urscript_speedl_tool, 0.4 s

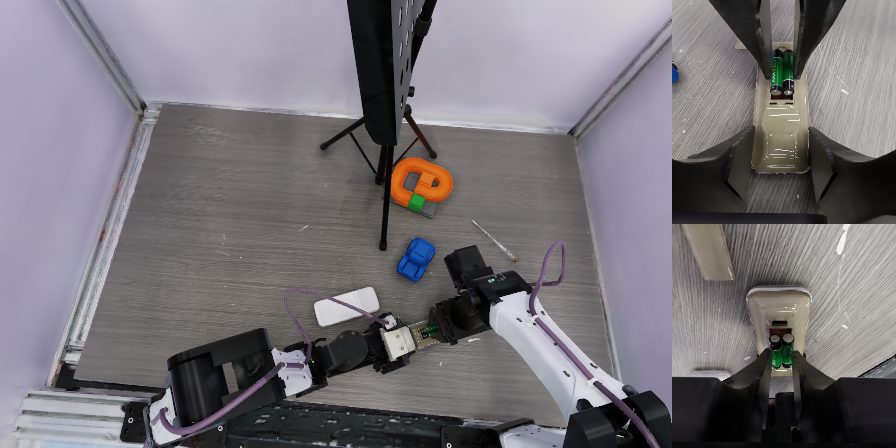R 210 851 136, 0 100 -1, 29 -1 -96, 19. L 152 874 119, 92 28 29, 30 0 -95, 49. Camera 892, 1 92 40, 100 -1 0

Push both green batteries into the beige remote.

speedl(in_tool([0.000, 0.000, -0.001, 0.00, 0.00, 0.01]), a=5) # right
rq_move(217) # right
speedl(in_tool([0.000, 0.000, 0.000, 0.00, 0.00, 0.00]), a=5) # left
rq_move(234) # left
